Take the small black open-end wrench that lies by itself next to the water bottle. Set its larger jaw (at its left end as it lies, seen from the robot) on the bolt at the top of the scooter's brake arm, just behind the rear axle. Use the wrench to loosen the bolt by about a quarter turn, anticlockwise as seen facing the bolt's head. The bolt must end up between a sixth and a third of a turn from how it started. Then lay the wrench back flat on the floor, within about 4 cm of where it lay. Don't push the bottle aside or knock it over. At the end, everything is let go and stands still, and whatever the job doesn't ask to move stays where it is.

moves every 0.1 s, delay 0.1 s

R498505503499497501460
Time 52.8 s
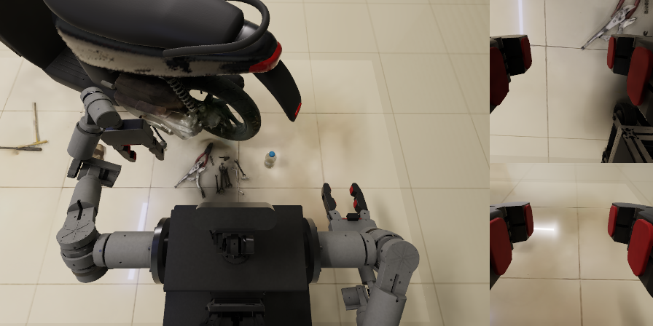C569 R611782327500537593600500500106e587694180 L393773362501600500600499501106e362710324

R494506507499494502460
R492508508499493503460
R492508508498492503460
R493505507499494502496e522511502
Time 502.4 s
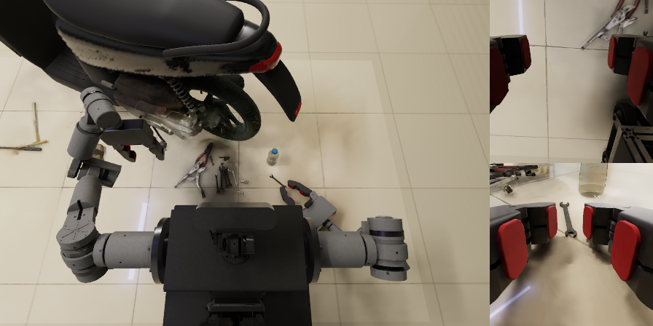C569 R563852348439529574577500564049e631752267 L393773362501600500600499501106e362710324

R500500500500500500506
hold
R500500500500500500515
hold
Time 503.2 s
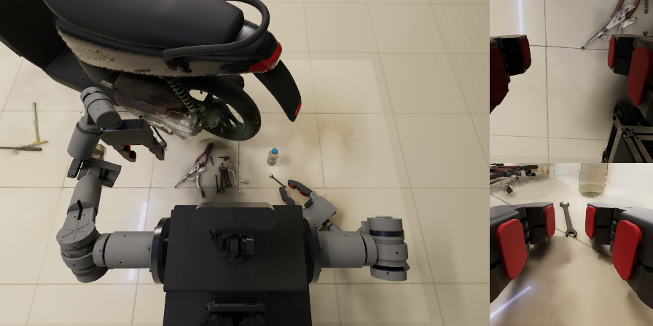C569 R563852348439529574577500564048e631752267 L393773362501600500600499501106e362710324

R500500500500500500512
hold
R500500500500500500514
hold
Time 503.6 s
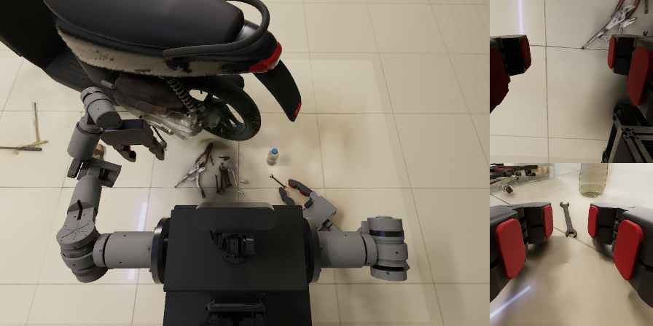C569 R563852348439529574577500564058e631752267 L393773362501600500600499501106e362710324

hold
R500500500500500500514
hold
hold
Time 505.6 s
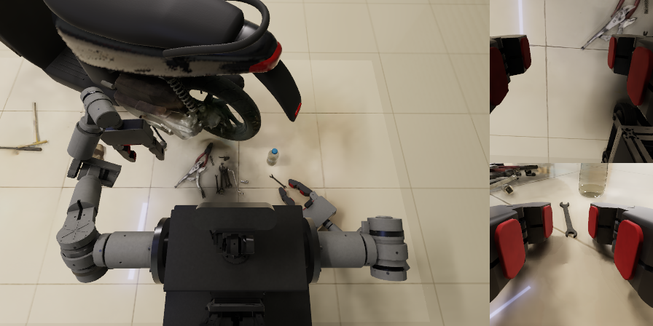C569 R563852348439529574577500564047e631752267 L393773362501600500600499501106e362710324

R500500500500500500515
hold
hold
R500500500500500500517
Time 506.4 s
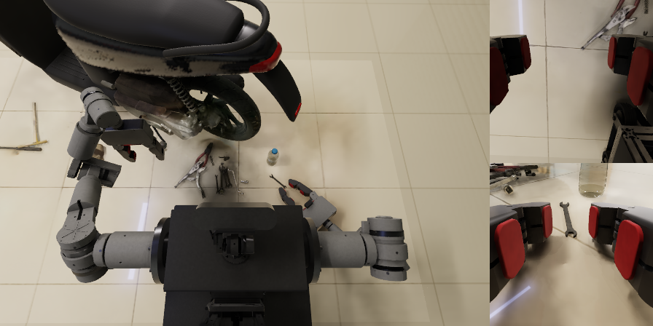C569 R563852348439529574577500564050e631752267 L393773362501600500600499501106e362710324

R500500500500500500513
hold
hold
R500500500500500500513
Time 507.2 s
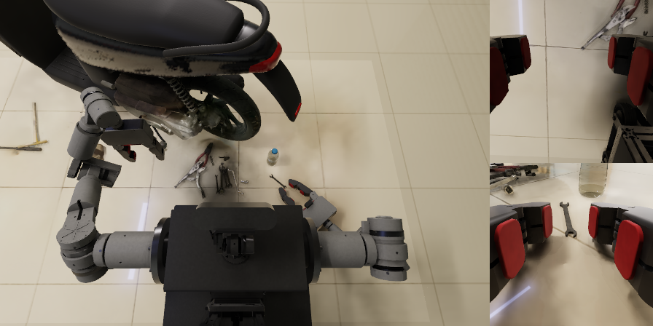C569 R563852348439529574577500564053e631752267 L393773362501600500600499501106e362710324

R500500500500500500508
R500500500500500500508
hold
R500500500500500500513
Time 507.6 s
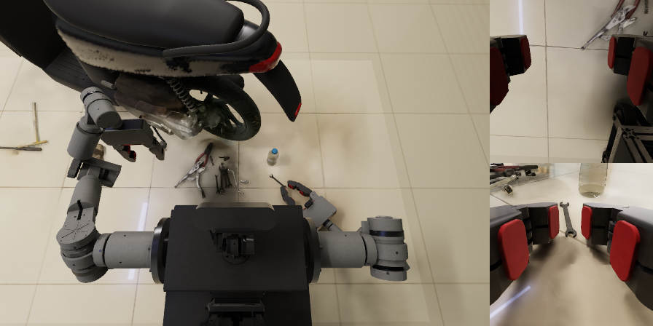C569 R563852348439529574577500564049e631752267 L393773362501600500600499501106e362710324

hold
R500500500500500500506
R500500500500500500521
hold
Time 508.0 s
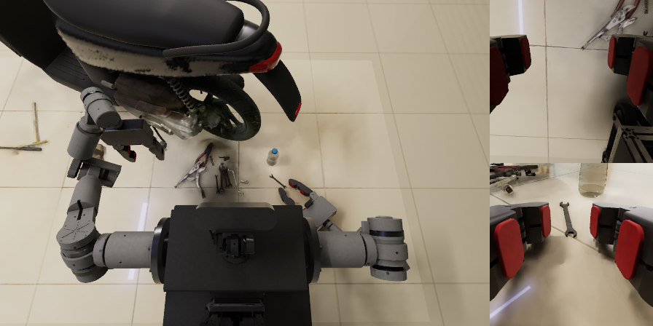C569 R563852348439529574577500564055e631752267 L393773362501600500600499501106e362710324

R500500500500500500512
hold
hold
R500500500500500500513
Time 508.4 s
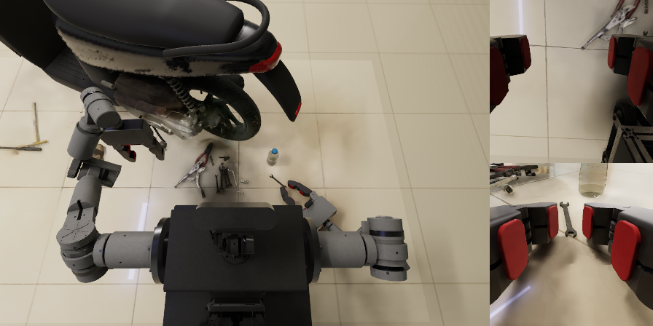C569 R563852348439529574577500564054e631752267 L393773362501600500600499501106e362710324

hold
R500500500500500500505
R500500500500500500513
hold
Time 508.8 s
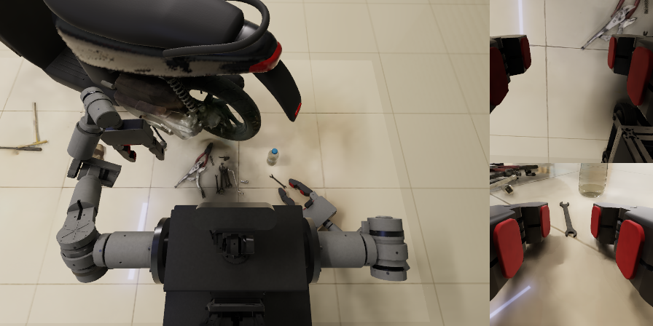C569 R563852348439529574577500564058e631752267 L393773362501600500600499501106e362710324

R500500500500500500510
hold
hold
R500500500500500500515
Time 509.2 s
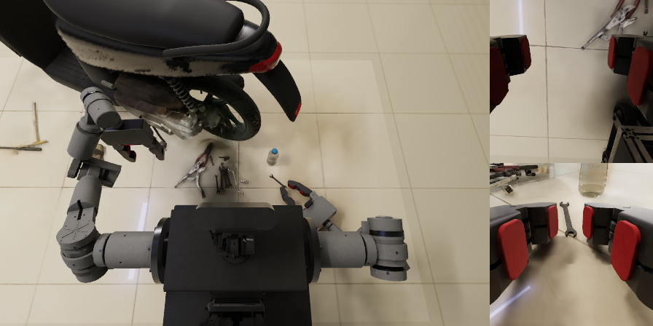C569 R563852348439529574577500564054e631752267 L393773362501600500600499501106e362710324

hold
hold
R500500500500500500517
hold
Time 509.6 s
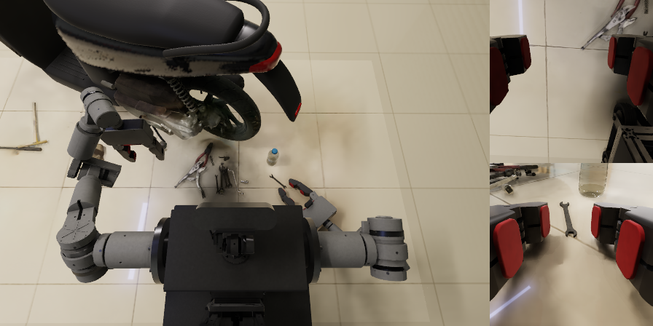C569 R563852348439529574577500564060e631752267 L393773362501600500600499501106e362710324

R500500500500500500508
R500500500500500500507
hold
R500500500500500500514
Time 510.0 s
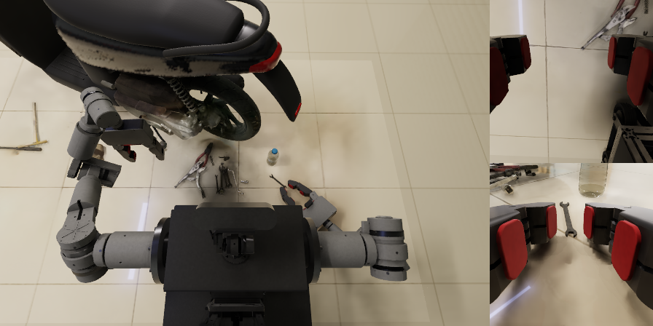C569 R563852348439529574577500564055e631752267 L393773362501600500600499501106e362710324

hold
hold
R500500500500500500514
hold
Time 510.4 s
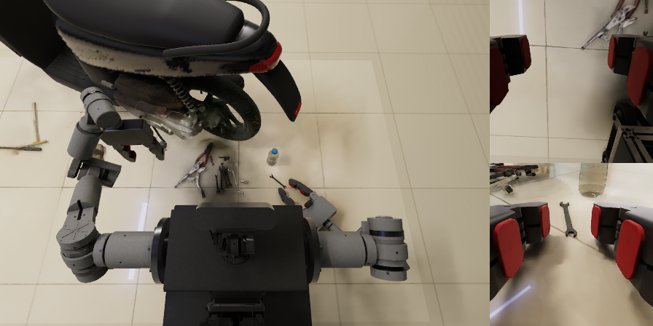C569 R563852348439529574577500564062e631752267 L393773362501600500600499501106e362710324

R500500500500500500506
R500500500500500500512
hold
R500500500500500500512
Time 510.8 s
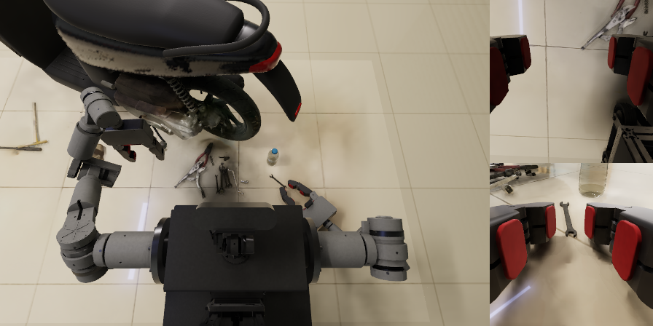C569 R563852348439529574577500564056e631752267 L393773362501600500600499501106e362710324

hold
hold
R500500500500500500513
hold
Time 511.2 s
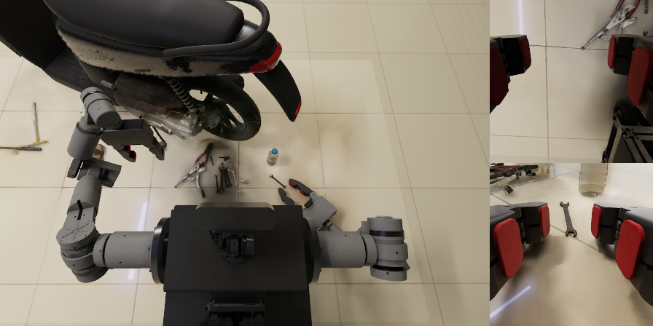C569 R563852348439529574577500564064e631752267 L393773362501600500600499501106e362710324

hold
R500500500500500500515
hold
R500500500500500500508
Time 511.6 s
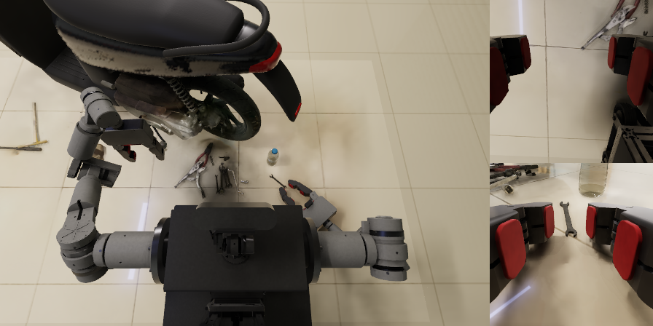C569 R563852348439529574577500564056e631752267 L393773362501600500600499501106e362710324

R500500500500500500506
hold
R500500500500500500515
hold
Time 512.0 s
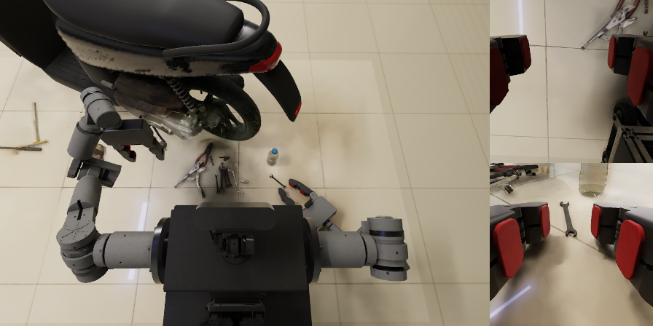C569 R563852348439529574577500564064e631752267 L393773362501600500600499501106e362710324

hold
R500500500500500500517
hold
R500500500500500500508
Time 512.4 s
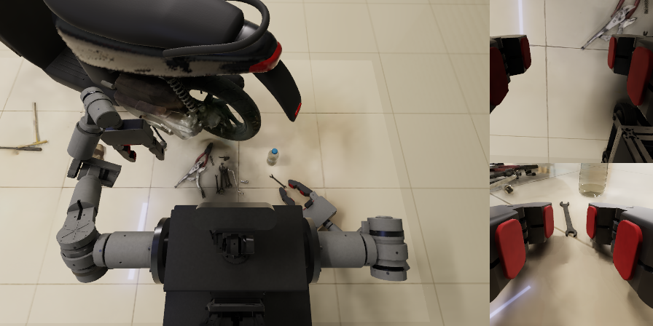C569 R563852348439529574577500564057e631752267 L393773362501600500600499501106e362710324

R500500500500500500507
hold
R500500500500500500513
hold
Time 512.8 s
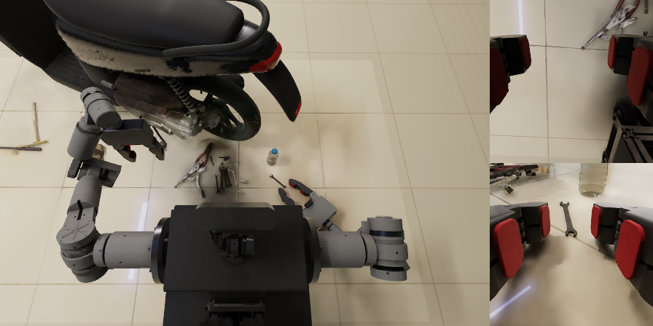C569 R563852348439529574577500564065e631752267 L393773362501600500600499501106e362710324

hold
R500500500500500500513
hold
R499499500500500500506
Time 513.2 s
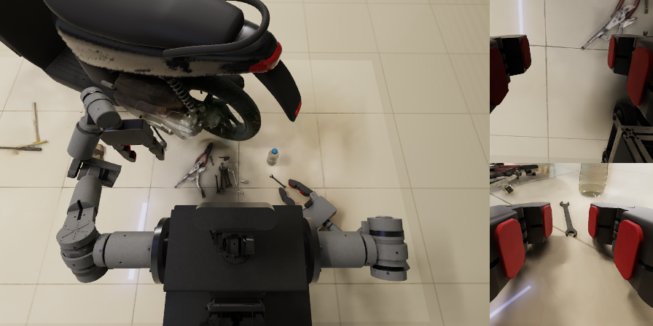C569 R563852348439529574577500564055e631752267 L393773362501600500600499501106e362710324

R500500500500500500512
hold
R500500500500500500513
hold
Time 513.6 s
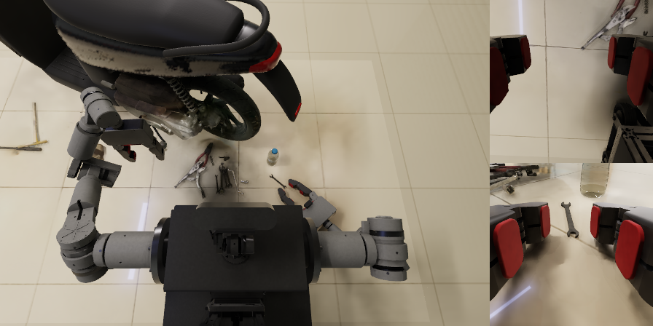C569 R562852348439529574577500564064e631752267 L393773362501600500600499501106e362710324

hold
R500500500500500500514
hold
R500500500500500500505
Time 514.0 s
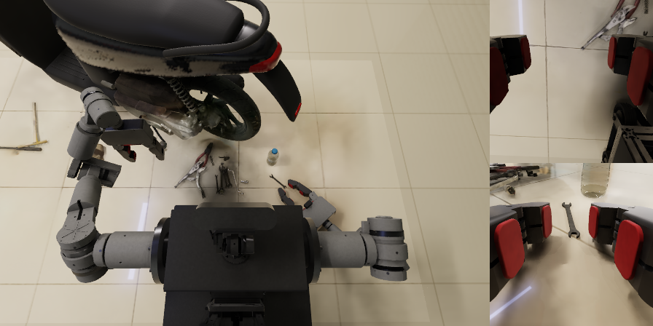C569 R562852347438529573577501564055e631752267 L393773362501600500600499501106e362710324

R500500500500500500513
hold
R500500500500500500509
R500500501500500500506
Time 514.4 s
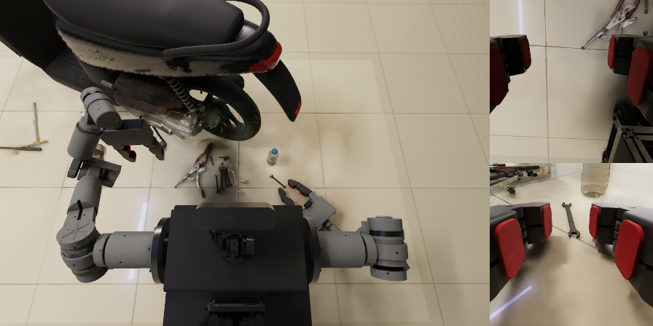C569 R562852347438529573577501564063e631752267 L393773362501600500600499501106e362710324

hold
R500500500500500500514
hold
hold
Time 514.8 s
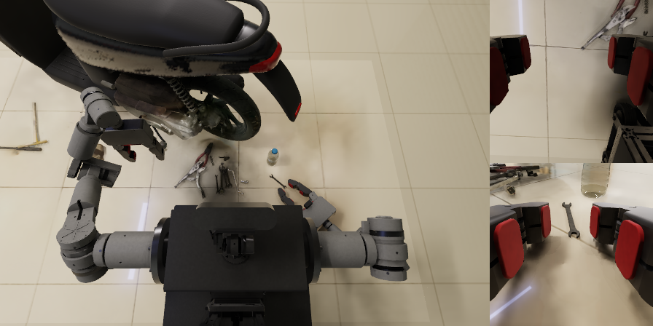C569 R562852347438529573577501564054e631752267 L393773362501600500600499501106e362710324

R500500500500500500517
hold
R500500500500500500506
R500500500500500500512
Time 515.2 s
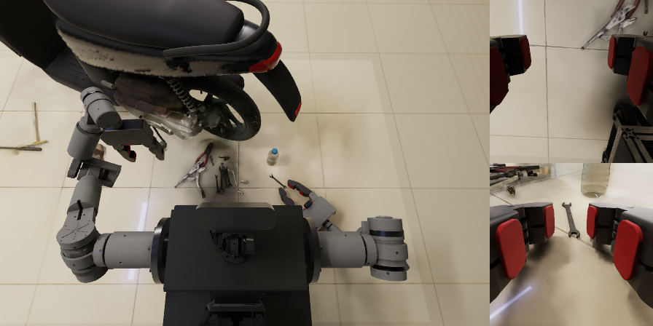C569 R562852347438529573577501564059e631752267 L393773362501600500600499501106e362710324

hold
R499500500500500500509
hold
hold
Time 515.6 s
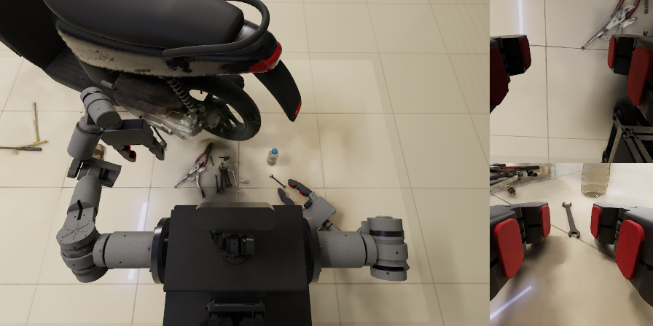C569 R562852347438529573577501564054e631752267 L393773362501600500600499501106e362710324

R500500500500500500515
hold
hold
R500500500500500500517
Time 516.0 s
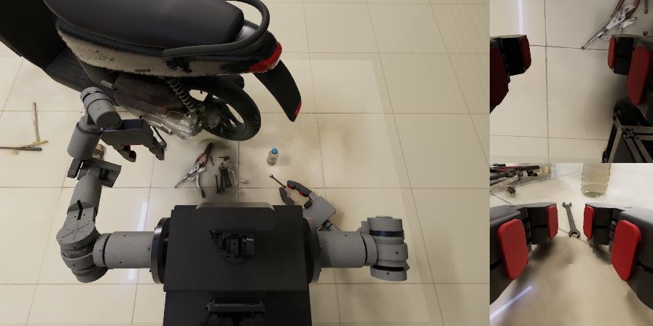C569 R562852347438529573577501564055e631752267 L393773362501600500600499501106e362710324

hold
R500500500500500500507
R500500500500500500512
hold
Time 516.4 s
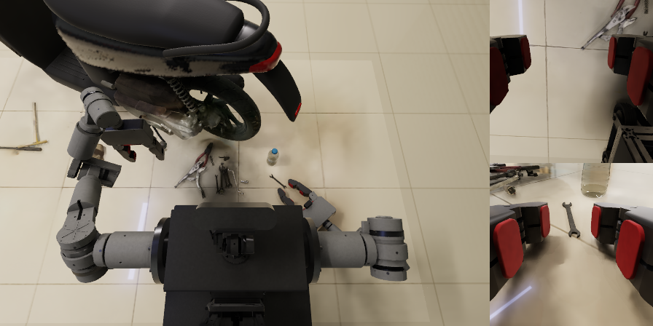C569 R562852347438529573577501564057e631752267 L393773362501600500600499501106e362710324

R500500500500500500513
hold
R499500502
R499500503500500500513
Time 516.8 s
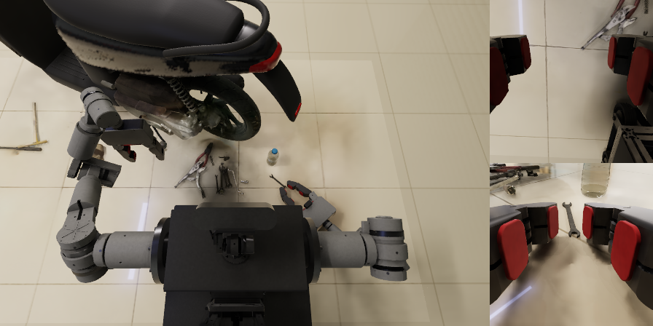C569 R562852347438529573577501564054e631752267 L393773362501600500600499501106e362710324

R499499503
R500500502500500500506
R500501502500500500513
R499502502
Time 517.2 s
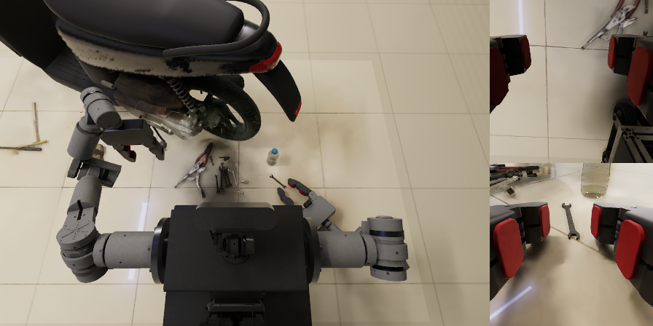C569 R562852348439529573577501564057e631752267 L393773362501600500600499501106e362710324

R499501501500500500511
R499501500
R500503500
R500503500500500500515
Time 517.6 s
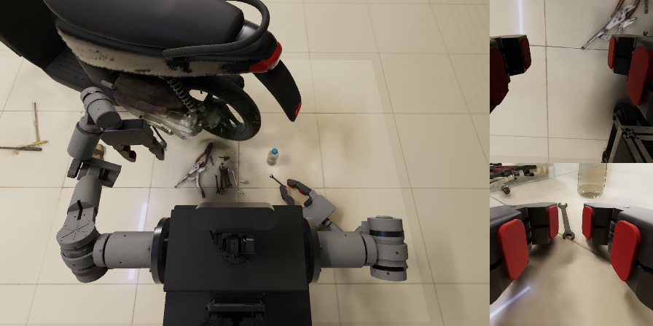C569 R562852350439529574577500564053e630752267 L393773362501600500600499501106e362710324

R500502500
R500502500
R500503500500500500513
R499502500
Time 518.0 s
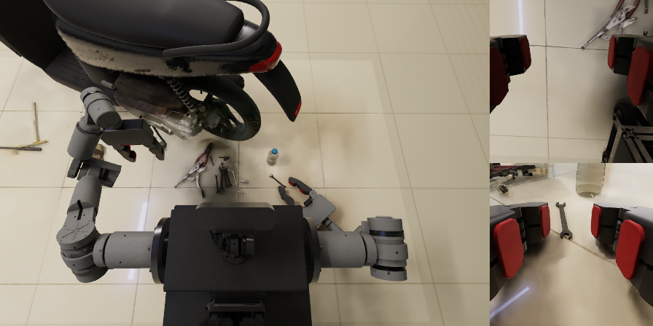C569 R563853351439528574577500563056e628753267 L393773362501600500600499501106e362710324

R499501500500500500511
R500502499
R500502499500500500507
hold
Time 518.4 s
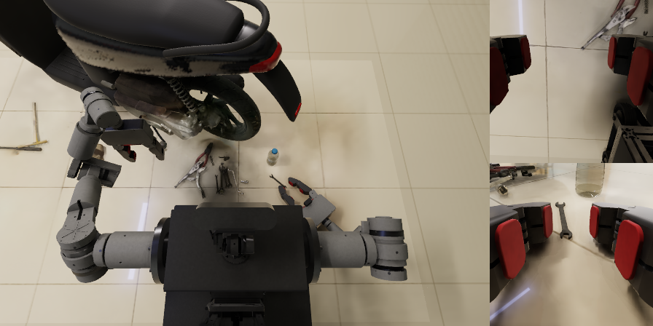C569 R563853351439528574578501563060e626754266 L393773362501600500600499501106e362710324

R499501499500500499506
hold
hold
R501501500500500500507
